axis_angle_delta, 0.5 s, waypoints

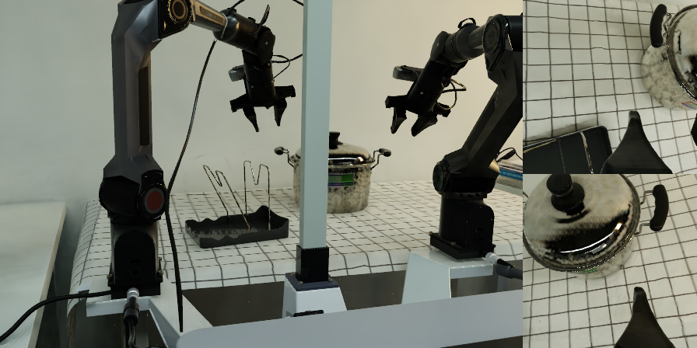R 238 -317 223, 65 1 -76, -15 -98 -15, 44. L 318 -6 236, 54 -28 -80, -14 -96 24, 44. Camera -736 299 326, 95 -26 -19, -27 -96 1

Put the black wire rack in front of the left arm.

right position: -4.6 1.0 -1.3; rotation: -0.53 -0.82 0.23 13.1; gripper: 4.4
left position: -5.7 4.7 0.3; rotation: -0.53 0.27 0.80 6.6; gripper: 4.4
